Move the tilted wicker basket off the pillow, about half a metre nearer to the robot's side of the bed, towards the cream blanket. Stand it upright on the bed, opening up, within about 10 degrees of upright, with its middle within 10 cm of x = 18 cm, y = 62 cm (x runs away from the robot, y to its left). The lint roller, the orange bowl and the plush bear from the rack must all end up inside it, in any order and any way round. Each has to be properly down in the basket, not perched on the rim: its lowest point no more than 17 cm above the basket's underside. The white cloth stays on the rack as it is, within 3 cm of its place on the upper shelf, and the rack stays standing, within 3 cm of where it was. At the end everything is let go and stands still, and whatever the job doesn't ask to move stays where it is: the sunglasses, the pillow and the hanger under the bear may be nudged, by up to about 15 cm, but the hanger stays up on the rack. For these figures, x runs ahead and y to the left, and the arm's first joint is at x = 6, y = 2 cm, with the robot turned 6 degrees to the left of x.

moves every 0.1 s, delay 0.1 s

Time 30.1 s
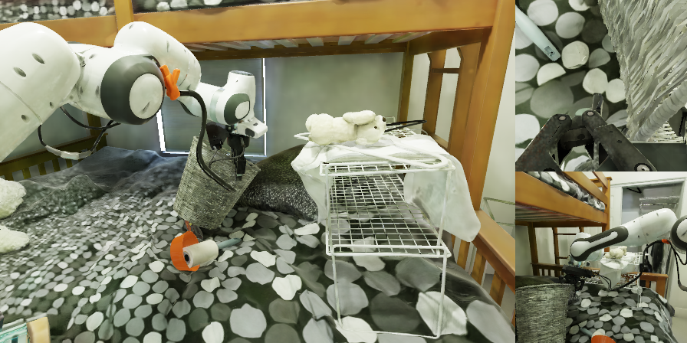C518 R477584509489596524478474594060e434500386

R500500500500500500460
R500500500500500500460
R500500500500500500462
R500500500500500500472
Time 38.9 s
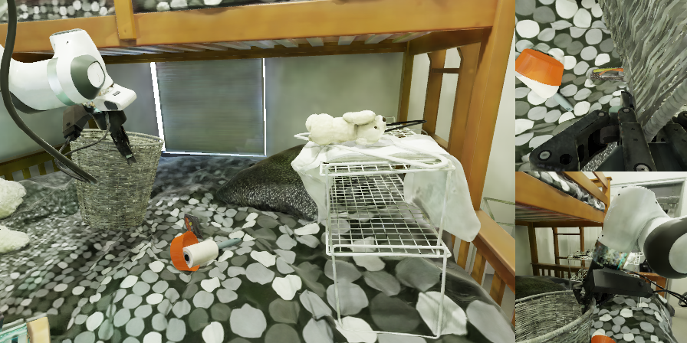C518 R406556468513592536457472586011e391450337

R476501470504499490490
R476504469504499490490
R476506470505499490490
R476508471505499491490
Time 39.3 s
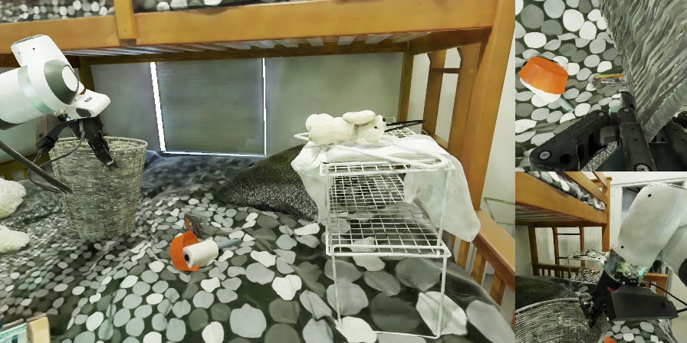C518 R396559460519590539453474584011e385450331

R475514471505500491490
R476517472504500491490
R483514477504500493490
R487515481504500494490
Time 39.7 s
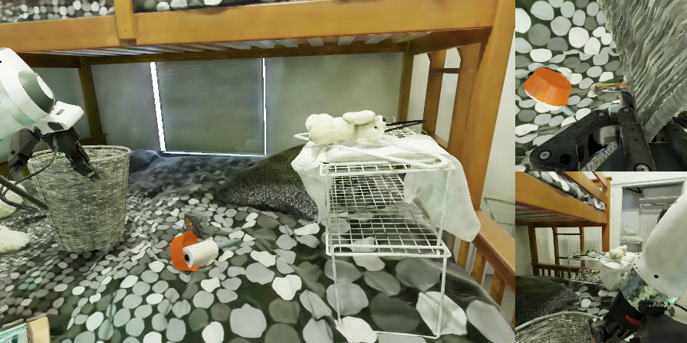C518 R384565452524588541450475583011e380450327

R491514485504500495490
R493514488504500495490
R495510491503500496490
R497508493503500497490
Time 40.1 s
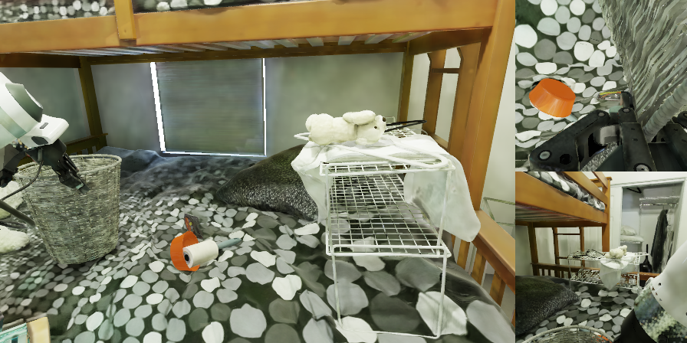C518 R381570449525587542450475583011e377450327

R498506495503500497490
R498506497503500497490
R498506497503500498490
R498506497503500498490
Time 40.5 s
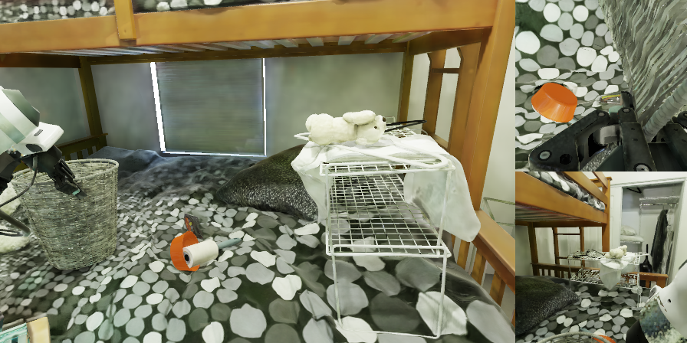C518 R379574447527587542450475583011e376451328

R497506497502500498490
R497506497
R497505498
R499503499
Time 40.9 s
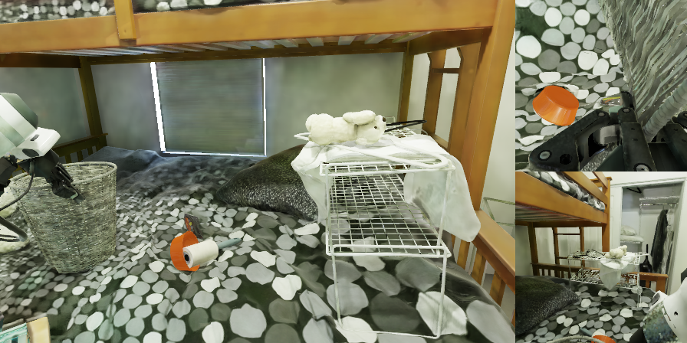C518 R378576446527586542450475583011e375451329

hold
hold
hold
hold
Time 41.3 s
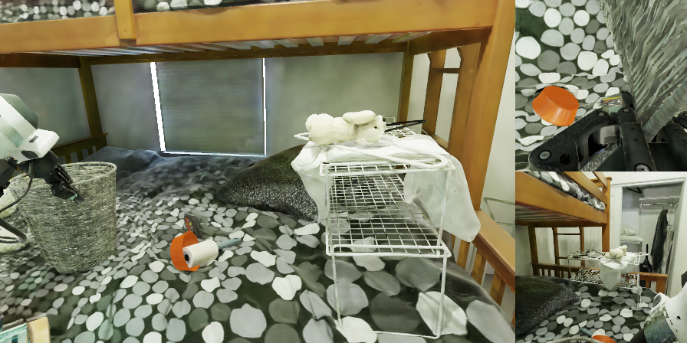C518 R378576446528586543450475583011e374451329

hold
hold
hold
hold
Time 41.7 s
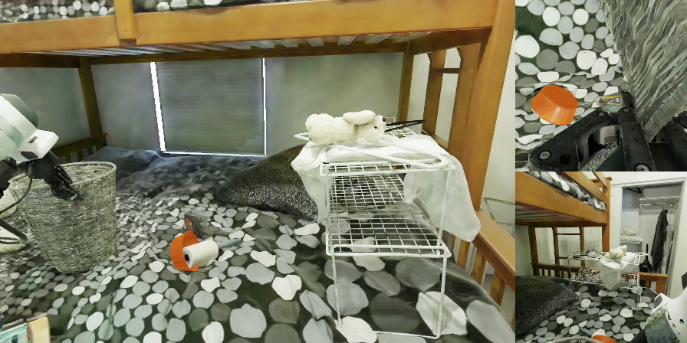C518 R377576446528585544449474582011e374451329

R500500499500500500527
R500500499500500500527
R500500499500500500526
R500500499500500500516
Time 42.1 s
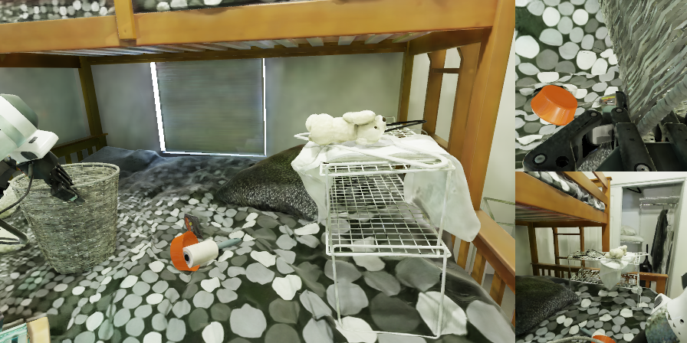C518 R377576446528585544449474582030e374451329

R501500499500500500506
hold
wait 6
R499483498
R497467495
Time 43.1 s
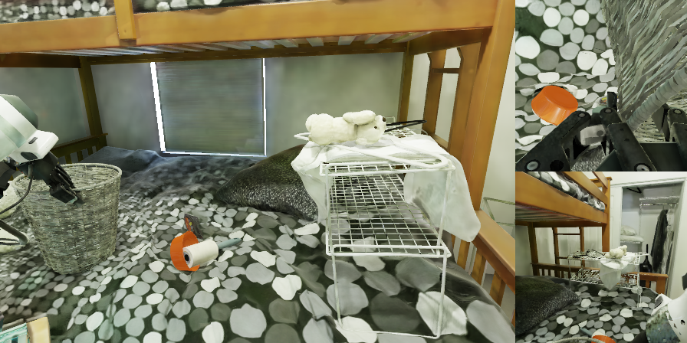C518 R378576446528585544450474582037e374451327

R497452492
R499445489498499499500
R514459491494498502500
R530476495490496506500
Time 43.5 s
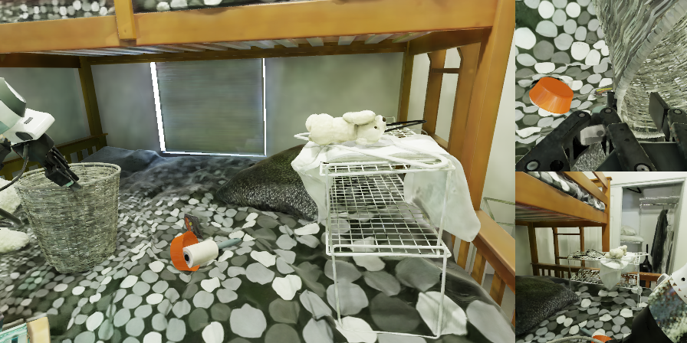C518 R378561446526585545450472582037e376451318

R539493499487496508500
R544509503484495510500
R541517506483495512500
R537521510482494513500
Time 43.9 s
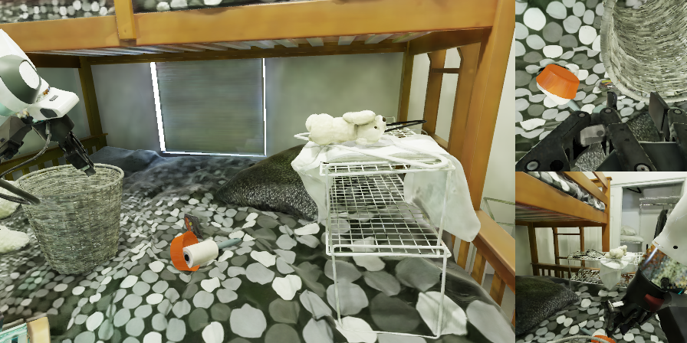C518 R390556446519590540450474583037e381450314

R522520510485494510500
R521523512486494510500
R522526512487494511500
R528528512487493513500
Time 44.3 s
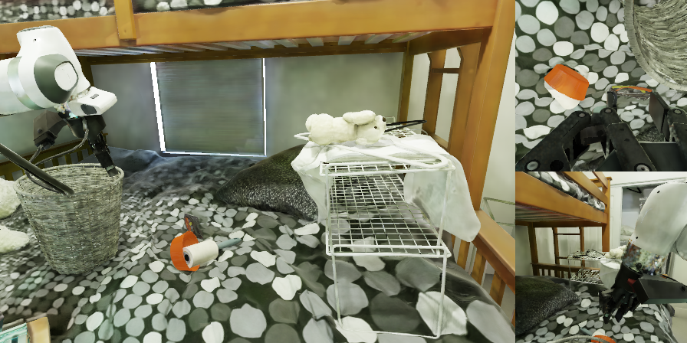C518 R402558449510594532450477583037e388449321

R521524510489494511500
R522528511490494511500
R521531512491494512500
R525535513492494513500
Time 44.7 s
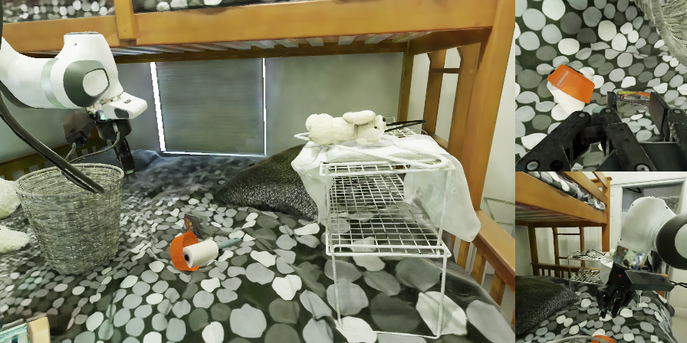C518 R413563452499596526449477583037e393449330

R518530511493494511500
R520533511494494511500
R520536511495494512500
R524540512496494513500
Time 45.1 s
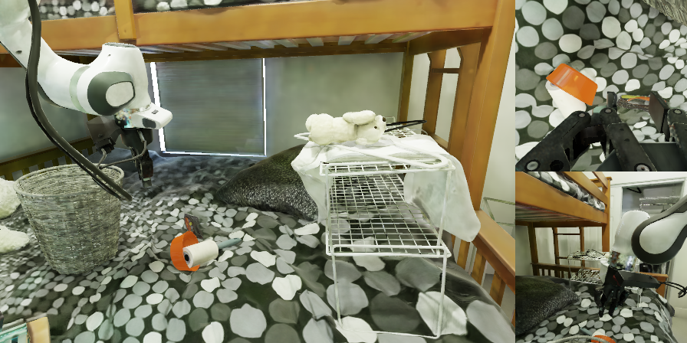C518 R421569454490596524449474582037e398451339

R519534510496495511500
R519537511497494511500
R518539512498494512500
R521543512499494514500
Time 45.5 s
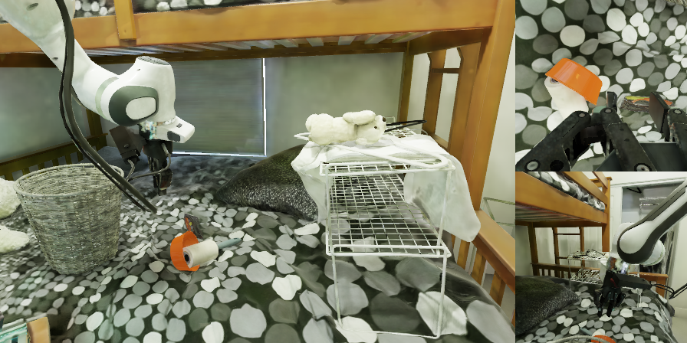C518 R428576456483596524449470581037e402453346

R516537510499495512500
R518539511499495512500
R518540513500494513500
R518541514501494514500
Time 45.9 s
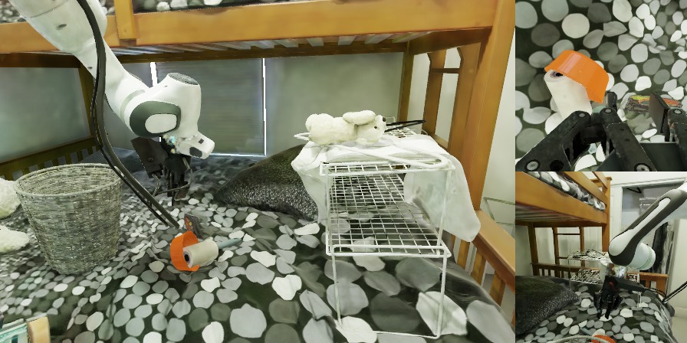C518 R436584458475594525450465579037e408457355

R514536512501495512500
R512534512501495511500
R507531512501495511500
R504527512501495510500
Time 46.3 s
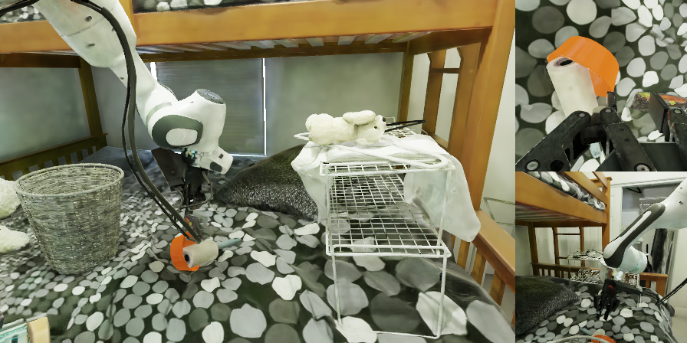C518 R444592460468591526451460578037e414462361

R502525511501495510500
R500523510501496509500
R498521509501496509500
R497519508501497509500
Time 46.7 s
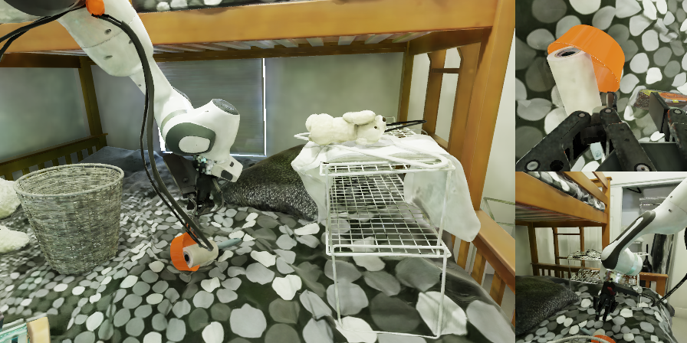C518 R448596461464589527451457576037e418466365

R496518507500497508500
R496518507500497508500
R496518506501496508500
R494516506501496508500
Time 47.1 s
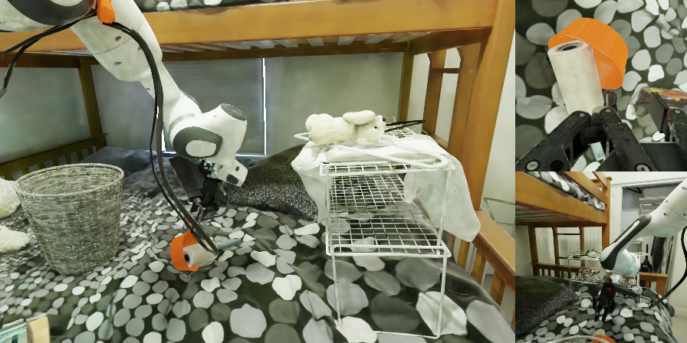C518 R450598462462588527452456576037e421468367

R492514505500497507500
R491513504500497506500
R489511504500497506500
R488511503500497506500
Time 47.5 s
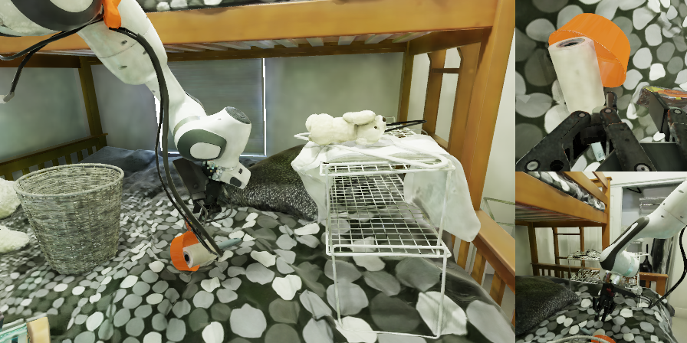C518 R451599463460588527452455575037e422470368

R489511503500497506500
R492510503500498505500
R496508502500499503500
R499504502
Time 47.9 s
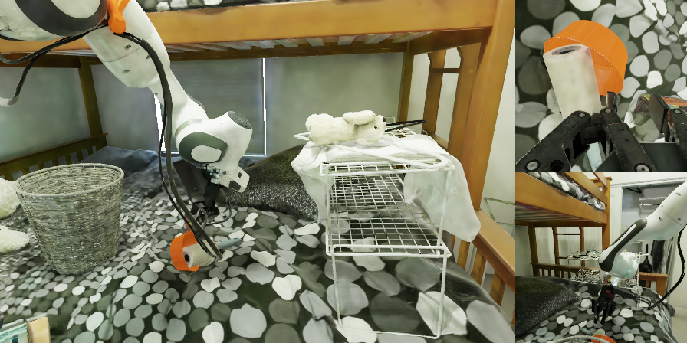C518 R448602463456586526453453574037e423471370

hold
R499497500
R499497499
R499497498
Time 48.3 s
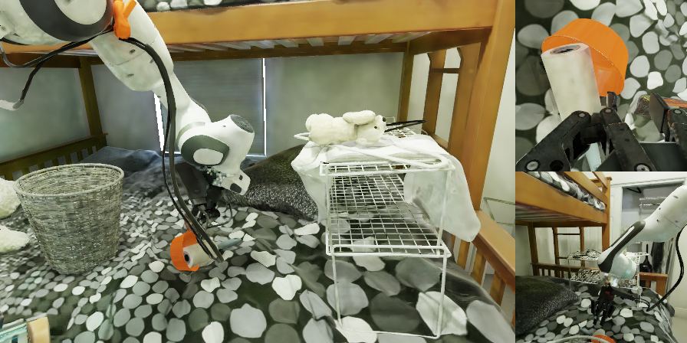C518 R448602464455585526453453574037e424472370

R499498498
R499498498
R499498498
R499498498
R499498498
R499498498
R499498498
R499499497
R499500497
R499500497
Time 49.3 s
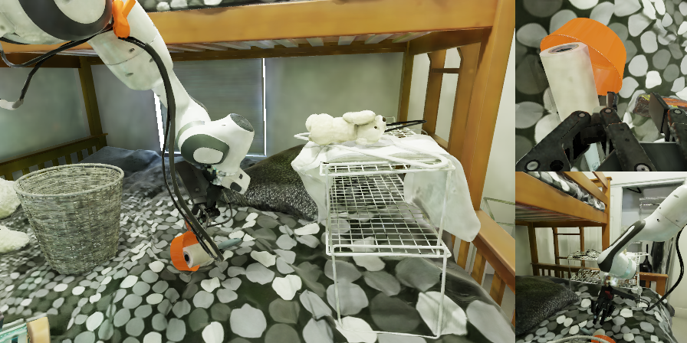C518 R448602464455585526453452574037e424472370

R499501498
hold
hold
hold
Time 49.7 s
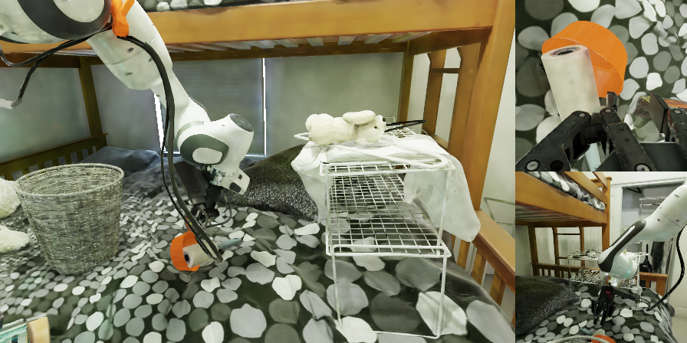C518 R448602463455585526453453574037e424472370

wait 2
R495513504500500502500
R490523507500500503500
R489527509501500504500
R489532510501499503500
R493532512
R496529513
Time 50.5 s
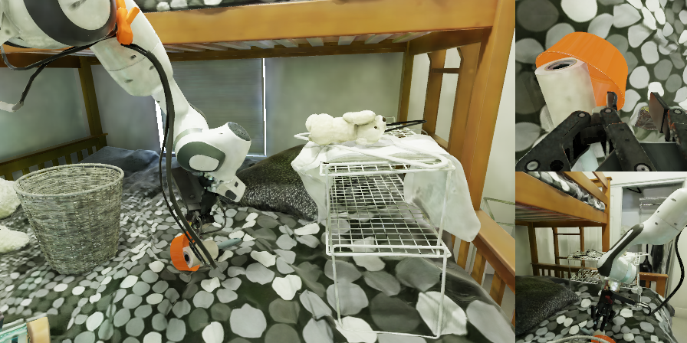C518 R443607463452584525455452575037e424474372

R498524514
R500520515
R501517515
R501516515
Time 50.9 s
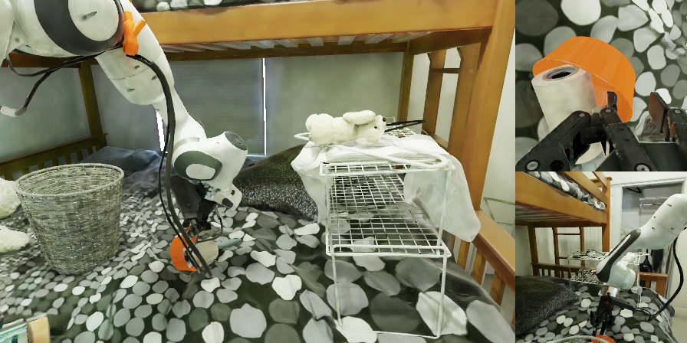C518 R441612464451584525455452575037e425476374

R501517515
R500518515
R500518514
R502515513
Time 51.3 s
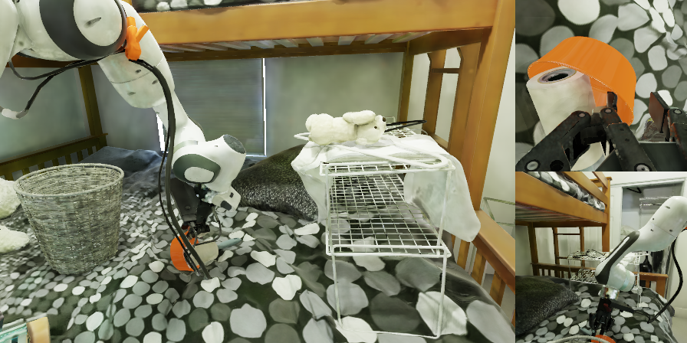C518 R439614465451584525455451575037e426478375

R503513513
R504511513
R504510512
R504509512
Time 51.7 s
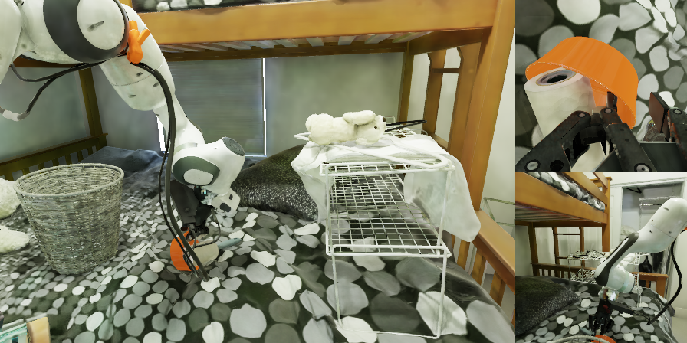C518 R439615465451584525455451575037e426479376

R504509512
R503509510
R502507507
R502505504
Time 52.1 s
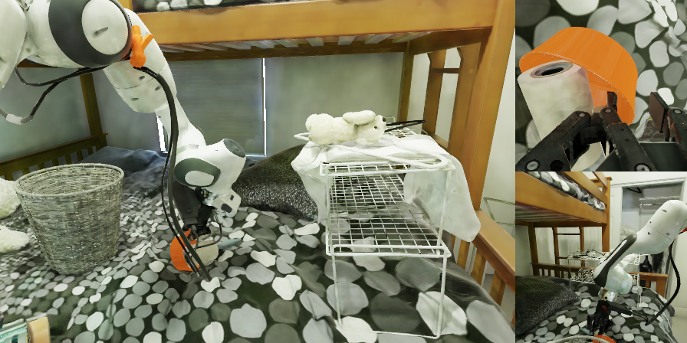C518 R440617467452584526454451574037e427480377

R501501501
hold
R500497499
R500497498
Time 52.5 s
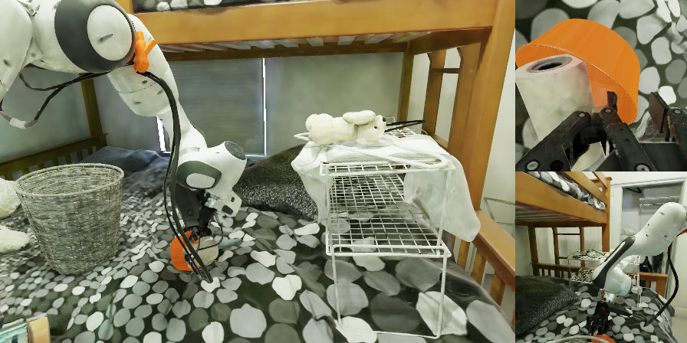C518 R440618469452584526454450574037e427482378

R500497498
R499498498
R499498498
R499498498
R499498498
R499498498
R499498498
R499498498
R499498498
R499498497
R499499497
R499499497
R499500497
hold
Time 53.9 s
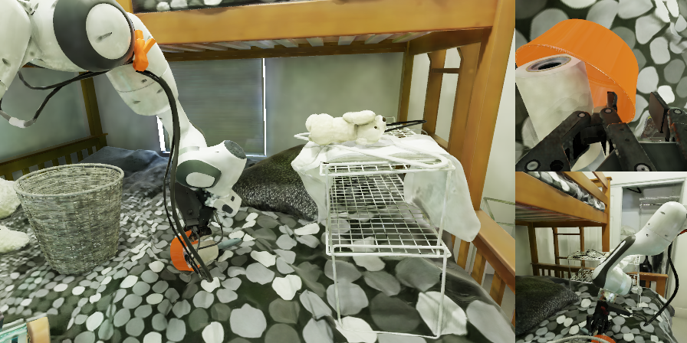C518 R440618468452584526454450574037e427481378

hold
hold
hold
hold
R501500500500500501463
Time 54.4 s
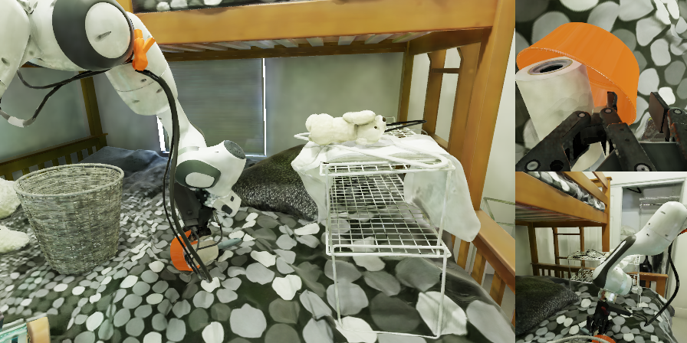C518 R440618468452584526454450574037e427481378

R501500500500500501463
R501500501500500501467
R500500501500500501477
R499500501500500501487
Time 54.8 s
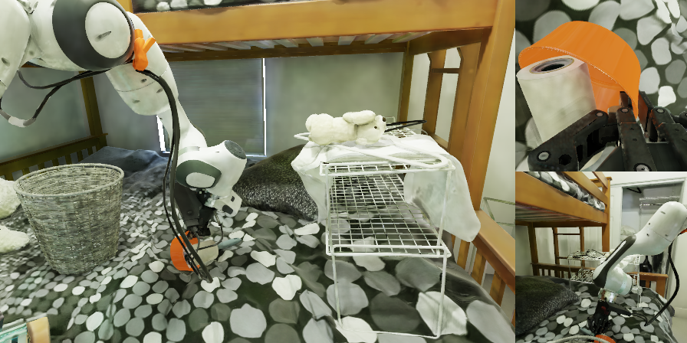C518 R440618468452583526455450574006e427481378

R499500501500500500494
R499500501500500500494
R500500501500500500494
hold
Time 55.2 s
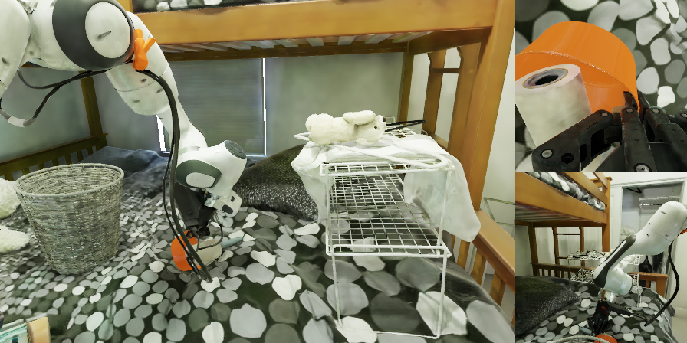C518 R440618468452583526455450574006e427481377

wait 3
R490495502
R480490503
R471477503500499499494
R466466502499499497494
R469448500499497494494
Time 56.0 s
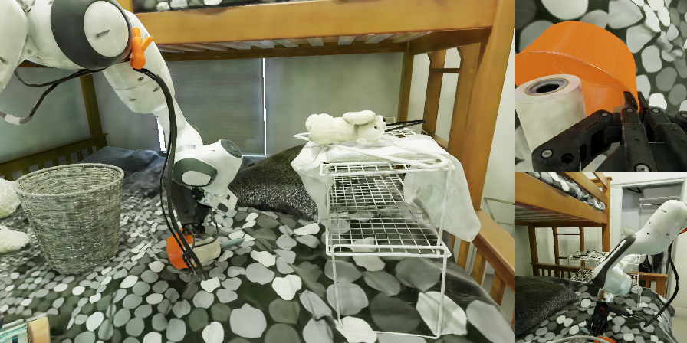C518 R434614470450583526454449573006e424478376

R473435497499495491494
R478427493499494488494
R480424489498493488494
R480424486497493488494
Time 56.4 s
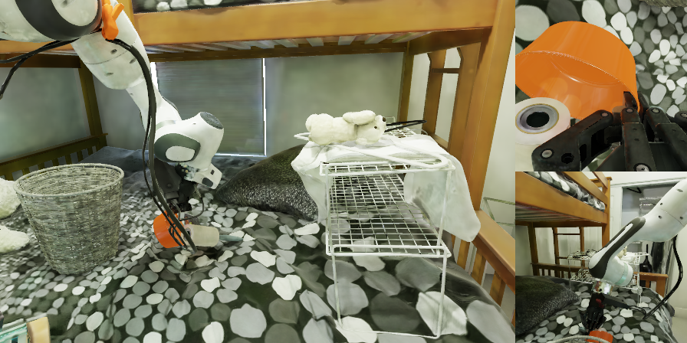C518 R426598472454585525447451570006e417470371

R480427486497492488494
R478431487497492487494
R475434489498493487494
R469438492498493487494
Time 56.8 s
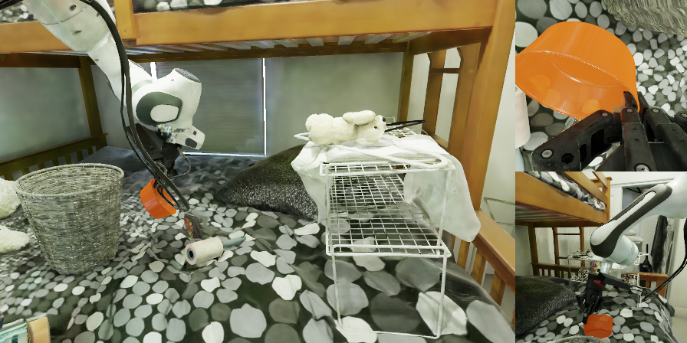C518 R419575472461590521437458565006e408460360

R465441495498493488494
R460445498498493488494
R458448501498493488494
R454451506499493488494
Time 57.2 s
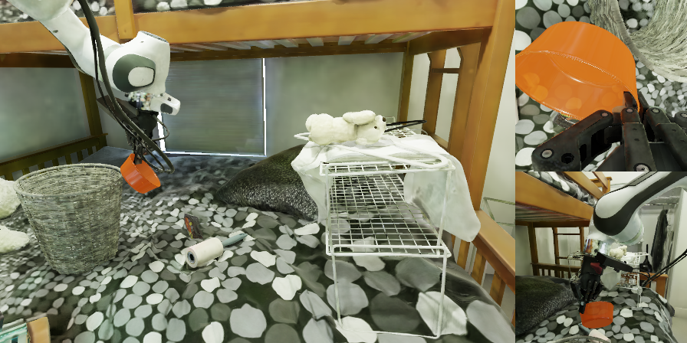C518 R407556471469593517428465560006e401454350

R452452510499494489494
R450456513499494489494
R449458515499494489494
R467472513500496492494
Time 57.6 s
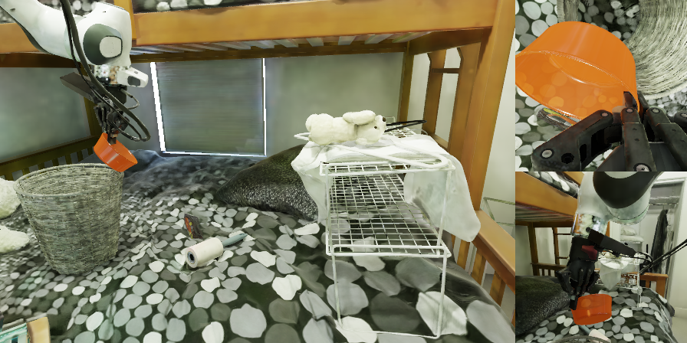C518 R390542472476596515421472554006e396452346

R485484510500499494494
R501495507500500496494
R509499506499501497494
R509500505499501497494
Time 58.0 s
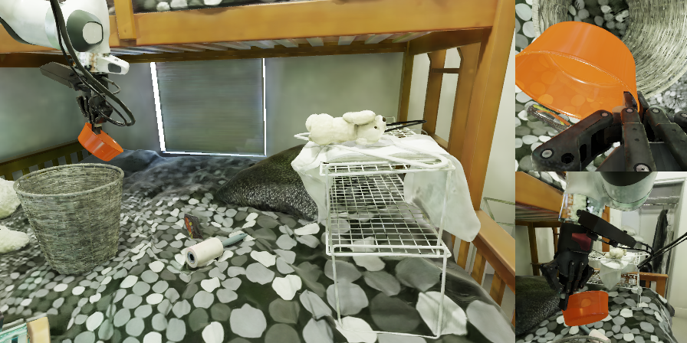C518 R382536474479597515418475552006e394452345

R508500506499500497494
R505500506
R502500506
R501501505
